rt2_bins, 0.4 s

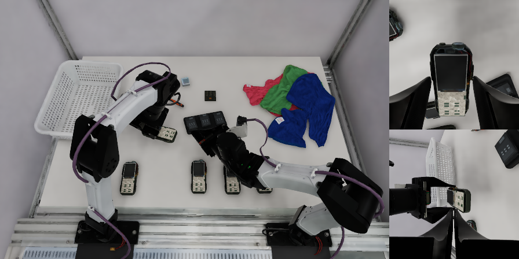R 285 21 163, 84 45 -30, -12 -37 -92, 0. L 328 168 115, 10 36 -93, 96 -29 -1, 56. Camera -171 11 964, 50 2 -86, 1 -100 -1

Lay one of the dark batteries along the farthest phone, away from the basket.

0 123 122 130 124 117 100 255 105 122 116 123 119 63 135
